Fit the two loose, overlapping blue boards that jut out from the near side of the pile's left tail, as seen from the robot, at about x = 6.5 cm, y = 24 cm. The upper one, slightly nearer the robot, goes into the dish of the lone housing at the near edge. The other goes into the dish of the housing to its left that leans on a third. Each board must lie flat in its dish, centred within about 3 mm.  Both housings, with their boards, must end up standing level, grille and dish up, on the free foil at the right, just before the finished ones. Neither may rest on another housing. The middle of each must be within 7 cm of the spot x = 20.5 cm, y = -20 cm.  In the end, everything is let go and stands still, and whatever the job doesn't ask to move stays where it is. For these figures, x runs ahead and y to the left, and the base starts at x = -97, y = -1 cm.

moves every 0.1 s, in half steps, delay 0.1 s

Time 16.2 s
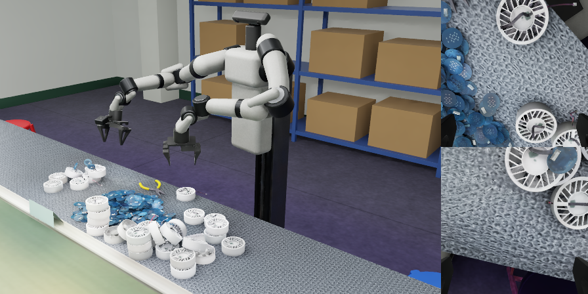C520 R386668725488597477410499544089e459605781 L467662651499599513600500509089e549592612

B519499506
B520500506
B515500504
B510500502
B505500501
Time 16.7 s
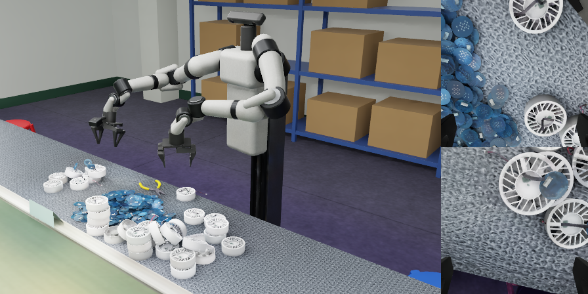C520 R380668720488597477409499542089e453605777 L463662646499599513599500510089e546592609

hold
hold
hold
L498512493499506502460
L495522488497512500460
L492548469492524501464
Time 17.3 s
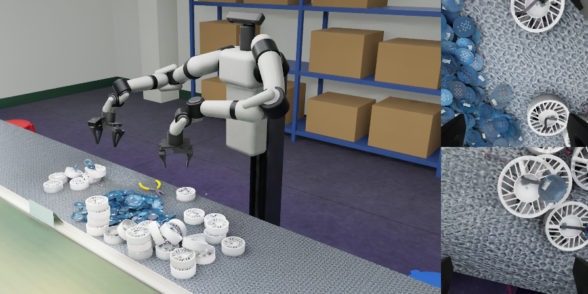C520 R380668720488597477409499542089e453605776 L462664645499599513600500506055e544593609

L487568463490536502485
L486588457487544502500
L483594455487548502500
L487580466489544501500
L490562478490536502500
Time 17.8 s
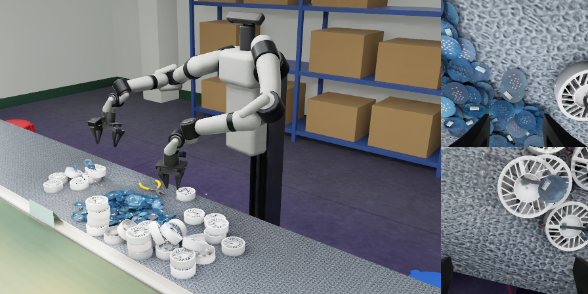C520 R380668720488597477409499542089e453605776 L459681634500600503596500473039e541596611

L489556488495520503500
L494558492500506500500
L498560499
L497554503
L495536503
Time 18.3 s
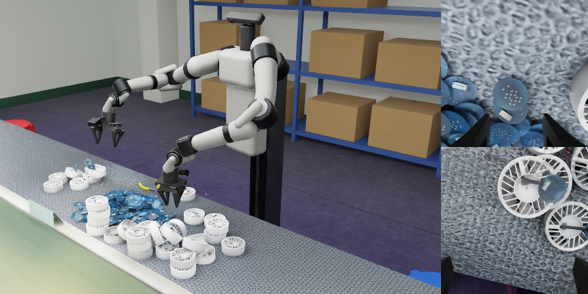C520 R380668720488597477409499542089e453605776 L459698631501600499592499461039e537602614

L494522500
L493508499
L493502499
L496500499
L496500499
